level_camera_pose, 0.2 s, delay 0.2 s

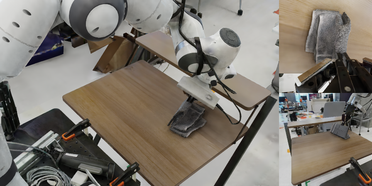R 188 777 943, -20 93 32, -85 -33 42, 9. Camera 895, 0 62 78, 100 0 0
R547694486480593532415467542009

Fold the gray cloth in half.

R547695485480593532414468539000
